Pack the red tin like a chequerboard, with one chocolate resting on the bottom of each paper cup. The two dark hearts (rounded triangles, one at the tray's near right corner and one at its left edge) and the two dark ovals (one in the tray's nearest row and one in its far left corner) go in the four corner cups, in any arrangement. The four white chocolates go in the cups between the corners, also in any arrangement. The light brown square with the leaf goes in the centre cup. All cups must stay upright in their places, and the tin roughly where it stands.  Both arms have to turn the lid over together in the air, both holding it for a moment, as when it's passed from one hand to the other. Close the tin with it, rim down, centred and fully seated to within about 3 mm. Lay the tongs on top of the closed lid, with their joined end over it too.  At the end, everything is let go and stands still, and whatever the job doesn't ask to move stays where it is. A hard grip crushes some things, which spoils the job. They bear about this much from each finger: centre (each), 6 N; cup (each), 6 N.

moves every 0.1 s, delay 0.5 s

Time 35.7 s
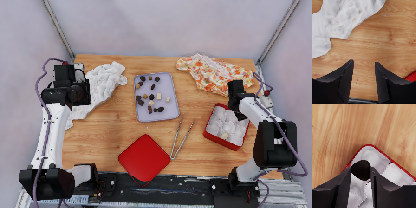C559 R608725366568569523519513403030 L427688367496577563600500507032

R504499500
R504500499
R504500498
R503500499
hold
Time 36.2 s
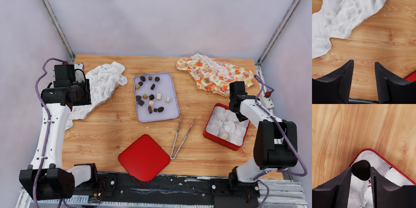C559 R610726366569569524519514403030 L427688367496577563600500507032

hold
hold
hold
R499508499497500501490
R499515497494500501490
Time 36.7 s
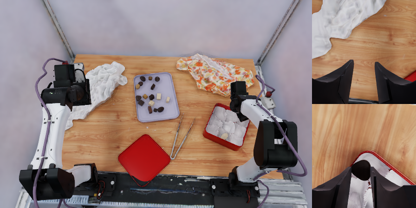C559 R611726366569569523519514403030 L427688367496577563600500507032

R498517497494499501490
R498517497494499501490
R498513497495500501490
R498512497495500501490
R498511497496500501490
R498510498496500501490
R499509498497500501490
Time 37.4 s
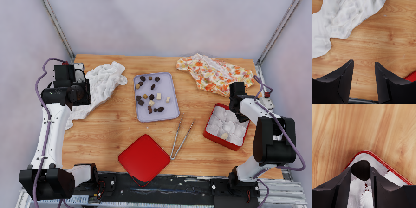C559 R611730365569570519519508402030 L427688367496577563600500507032

R499509498497500501490
R498507498
R498506499498500501490
R498504499
R499504499
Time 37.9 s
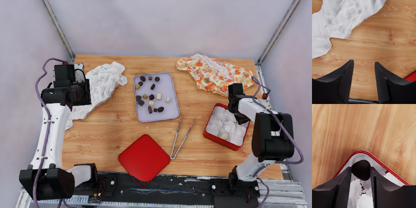C559 R611734364569571515519503402030 L427688367496577563600500507032

R498502499
hold
hold
hold
hold
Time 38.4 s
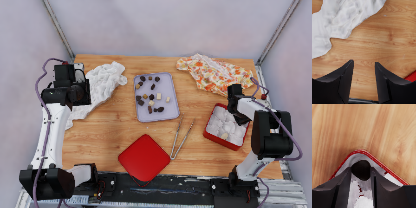C559 R611736364569571514519500402030 L427688367496577563600500507032

hold
hold
hold
R500500500500500500514
R500500499499500500506
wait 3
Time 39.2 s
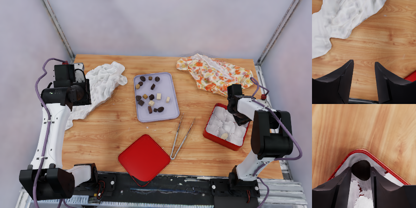C559 R611736364568572514519501402030 L427688367496577563600500507032

hold
hold
R500486504506500499500
R500473508511500499500
R496452509514500499500
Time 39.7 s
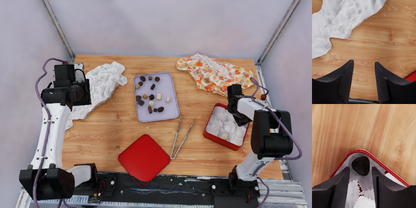C559 R611736364568572514519500402036 L427688367496577563600500507032

R492433507515501500500
R479442510510496501500
R465460514505491502500
R458483511499487502500
R455497509496486502500
R455500512496486503500
R454500515497486503500
R466499512498490503500
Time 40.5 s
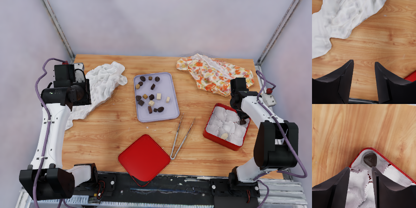C559 R606719368567570525523513403036 L427688367496577563600500507032

R466498512499489502500
R463499513498488502500
R455499517498485503500
R463499514498488502500
R464499512498487502500
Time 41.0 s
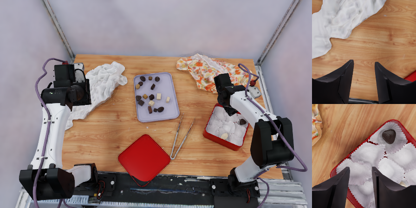C559 R590719373560573533540509409036 L427688367496577563600500507032

R463499512498486502500
R456499516497483502500
R463499513498486502500
R463501513498486502500
R462502513498486501500
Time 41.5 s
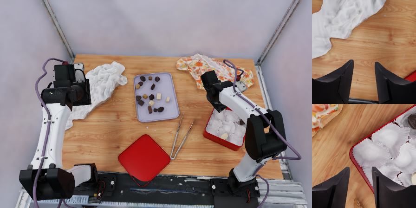C559 R578720378553575538551508414036 L427688367496577563600500507032

R454501517498483502500
R462501513498486502500
R462503512498485502500
R461503514499485502500
R453504518499482502500
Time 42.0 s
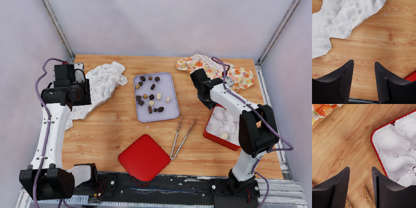C559 R565721383545578543563506423036 L427688367496577563600500507032

R461503514499485502500
R459504515500485502500
R459502516500485503500
R451503521501482503500
R459502516501485503500
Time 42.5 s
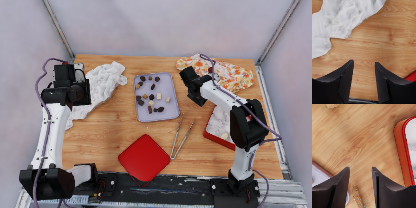C559 R551723388537580547575504434036 L427688367496577563600500507032

R458504514500484503500
R460502515500485503500
R458500517501485503500
R460502513501485502500
R470501507500488502500
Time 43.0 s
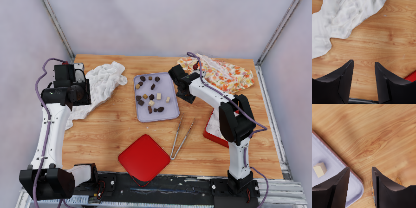C559 R538727393528583549585502448036 L427688367496577563600500507032

R475500506500490502500
R478498508501491502500
R478498507501492502500
R479499505501492501500
R480499503501492501500
